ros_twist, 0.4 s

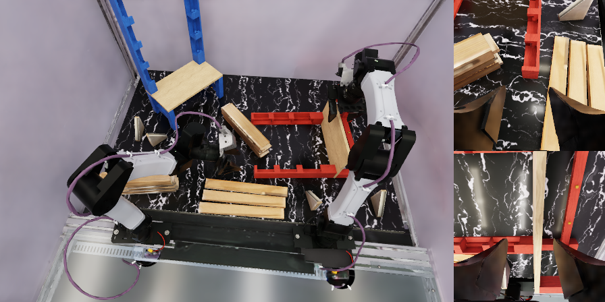R 377 -372 181, 29 1 -96, 4 -100 0, 61. L 230 -16 114, 9 -95 -30, -100 -9 0, 55. Camera -193 -1 899, 51 3 -86, 3 -100 -1

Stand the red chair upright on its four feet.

right_twist: {linear: {x: -0.003, y: -0.021, z: -0.003}, angular: {x: 0.00, y: 0.01, z: -0.03}}
right_gripper: {position: 0.060}
left_twist: {linear: {x: 0.000, y: 0.000, z: 0.001}, angular: {x: 0.00, y: 0.00, z: 0.00}}
left_gripper: {position: 0.056}
